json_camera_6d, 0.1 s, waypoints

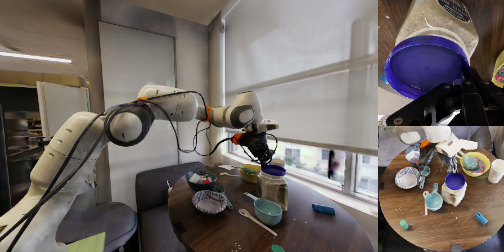R 350 178 623, 33 92 20, -36 -7 93, 4. Camera 403, -2 -100 -8
{"arm": {"position": [0.350, 0.178, 0.623], "rotation": [-0.872, 0.377, -0.312, -0.362, -0.069, 0.930], "gripper": 0.004}}

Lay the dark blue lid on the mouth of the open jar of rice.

{"arm": {"position": [0.351, 0.179, 0.627], "rotation": [-0.864, 0.391, -0.316, -0.368, -0.064, 0.928], "gripper": 0.030}}
